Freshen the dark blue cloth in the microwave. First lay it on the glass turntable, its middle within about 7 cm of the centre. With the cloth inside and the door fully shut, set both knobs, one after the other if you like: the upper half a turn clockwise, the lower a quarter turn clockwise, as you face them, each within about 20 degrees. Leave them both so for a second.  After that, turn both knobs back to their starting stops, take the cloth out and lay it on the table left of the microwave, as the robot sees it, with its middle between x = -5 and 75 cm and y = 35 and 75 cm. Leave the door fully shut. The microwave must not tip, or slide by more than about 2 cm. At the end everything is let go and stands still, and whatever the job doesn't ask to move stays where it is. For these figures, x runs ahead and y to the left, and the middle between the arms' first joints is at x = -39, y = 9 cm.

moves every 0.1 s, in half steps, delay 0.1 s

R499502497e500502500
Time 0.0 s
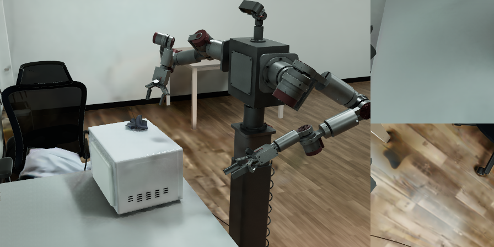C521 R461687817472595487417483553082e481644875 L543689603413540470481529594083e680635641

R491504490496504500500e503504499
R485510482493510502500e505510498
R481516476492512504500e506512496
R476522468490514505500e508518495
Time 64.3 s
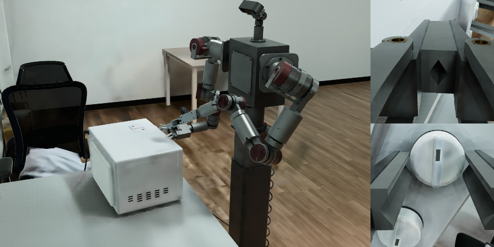C521 R462708752410501456458471586038e547683850 L486679711434549556565500576000e579675624

R498496499413500457490
R498496499412500457490
R498496499412500457490
R497496501451500478514
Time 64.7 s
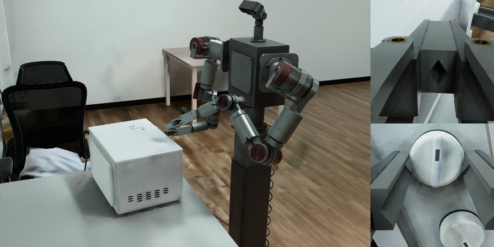C521 R462708752411502455459538583038e544684851 L486679711434549556565500576000e579675624

R499498502491500497513
R499498502500500500512
hold
hold
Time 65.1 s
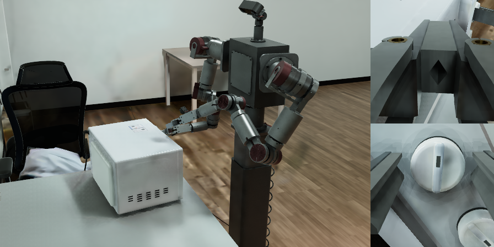C521 R462707752410501455462551577049e543684851 L486679711434549556565500576000e579675624

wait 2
R511504506502500501500
R520510510
R522512510504500501500
R512518507505500504500
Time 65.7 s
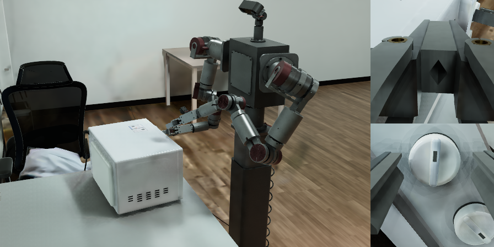C521 R464708753410501455462549578050e544683852 L486679711434549556565500576000e579675624

R505526504505500504500
R504526501508500503500
R504526500508500503500
R502528501508500503500
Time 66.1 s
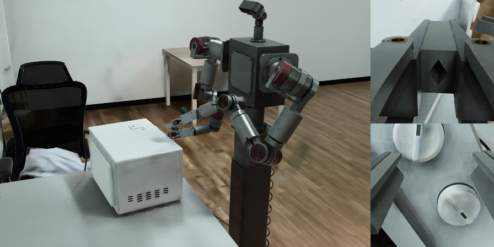C521 R465715755410501456461544581050e544684850 L486679711434549556565500576000e579675624

R502526501507500505500e514500484
R503522499505500504500e516500485
R504514500
R503514499504500501500
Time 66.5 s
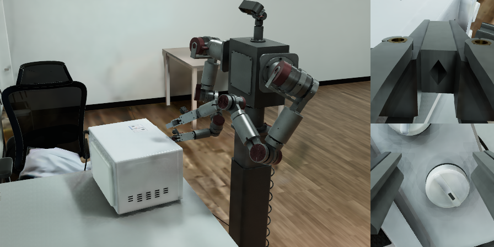C521 R466719755410500456459540582050e546684848 L486679711434549556565500576000e579675624

R500518500
R500516500504500501500
R501514498506500502500
R501514498
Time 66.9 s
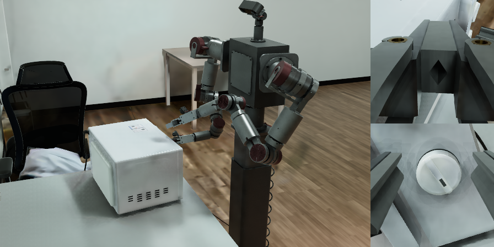C521 R466723755410501456459537584050e546684846 L486679711434549556565500576000e579675624

R498514499503500503500
R498510499e513500488
R501506498e516498491
R503506499538500518500
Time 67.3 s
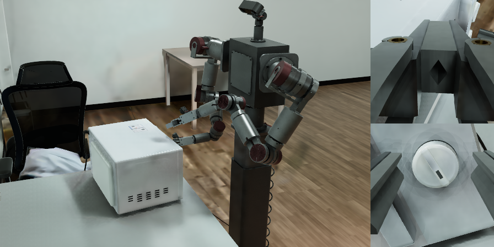C521 R466725755410500456458535584050e547684844 L486679711434549556565500576000e579675624

R501502498572500535500
R502502501578500537500
R502502501580500538500
R502502501579500540500
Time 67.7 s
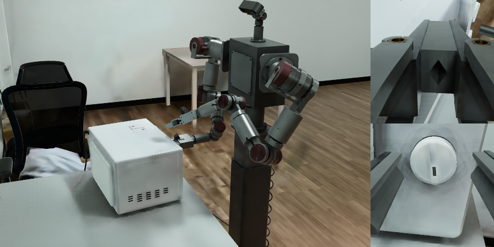C521 R466725755410500456458469585050e550684842 L486679711434549556565500576000e579675624

R502500501577500539500
R500500500579500540500
R500500500578500537500
R499500497542500520500
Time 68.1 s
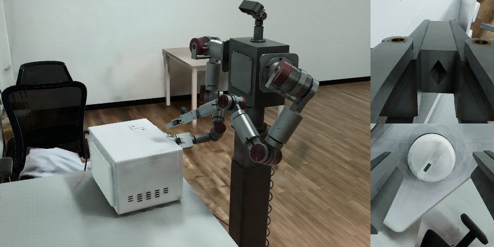C521 R465725755410500456477415547050e554683841 L486679711434549556565500576000e579675624

R497502497508500503500
R492500497
R492500497
R493500495
